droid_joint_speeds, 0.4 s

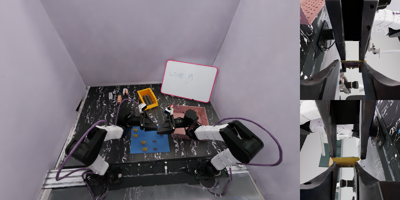R joints 30 89 28 60 -62 82, 185 -7 186, -4 100 -2, 15 -2 -99, 25. L joints -27 92 33 54 66 -78, 210 16 188, -3 -100 -2, -15 -1 99, 35. Camera -124 68 826, 64 -4 -76, -5 -100 1

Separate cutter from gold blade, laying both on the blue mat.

[0.00, 0.00, 0.00, 0.00, 0.00, 0.00, 1.00, 0.00, -0.01, -0.01, 0.01, 0.00, 0.00, 0.59]
